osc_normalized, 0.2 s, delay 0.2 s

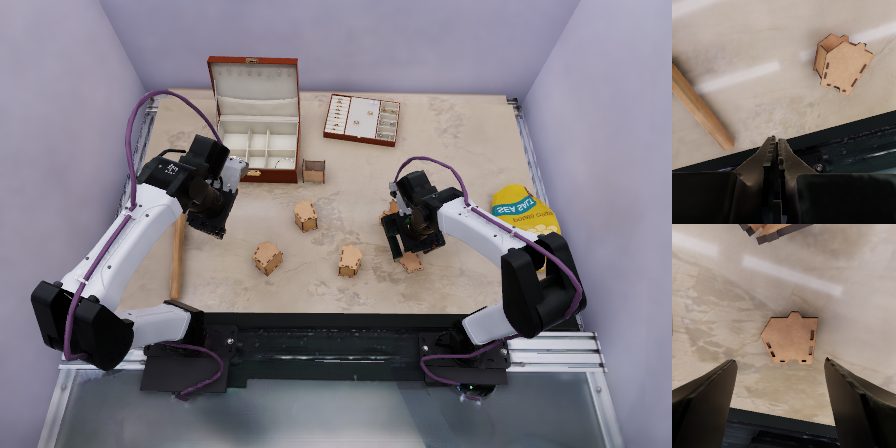R 220 -188 48, 21 9 -97, 33 -94 -2, 71. L 198 237 168, 27 -8 -96, -29 -96 -1, 3. Camera -193 -7 960, 47 0 -88, 3 -100 2

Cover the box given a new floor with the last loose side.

[0.000, 0.000, -0.003, 0.000, 0.000, 0.000, -0.60, 0.000, 0.013, 0.002, 0.001, 0.003, 0.011, 0.94]
